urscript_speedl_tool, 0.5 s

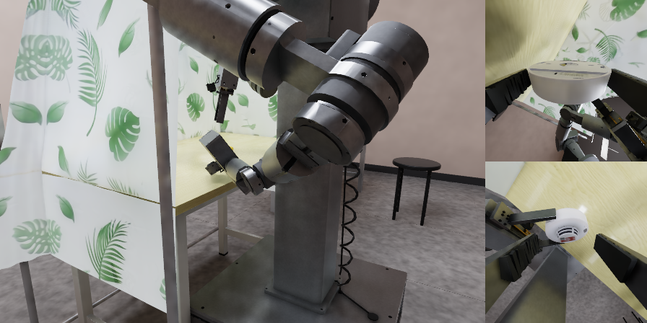R -67 97 933, -20 98 -8, -16 5 99, 68. L -74 193 902, -32 0 95, -57 -80 -19, 93. Camera 278, 0 24 97, 100 0 0

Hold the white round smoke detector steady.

speedl(in_tool([0.000, 0.000, 0.000, 0.00, 0.00, 0.00]), a=5) # right
rq_move(76) # right
speedl(in_tool([-0.005, 0.005, 0.001, 0.01, 0.00, 0.91]), a=5) # left
rq_move(44) # left
